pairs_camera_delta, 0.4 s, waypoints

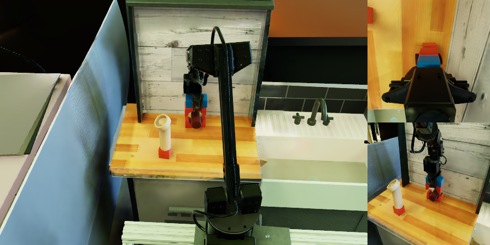R 36 -53 1036, -1 69 73, -3 -73 69, 30. Camera 723, 0 -76 -65

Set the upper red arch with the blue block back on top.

position x=+2 y=+12 z=+13 rotation rx=+0.7 ry=-0.4 rz=-0.4 grip=-13
